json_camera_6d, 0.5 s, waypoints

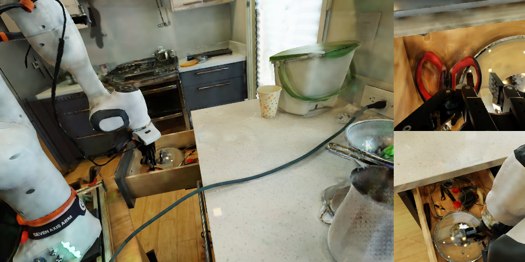R -183 143 797, 10 81 58, 3 -59 81, 22. Camera 373, -16 -86 -49
{"arm": {"position": [-0.183, 0.143, 0.797], "rotation": [-0.995, 0.064, 0.078, 0.025, -0.586, 0.810], "gripper": 0.022}}

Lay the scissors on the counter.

{"arm": {"position": [-0.180, 0.150, 0.804], "rotation": [-0.996, 0.065, 0.067, 0.017, -0.583, 0.812], "gripper": 0.022}}
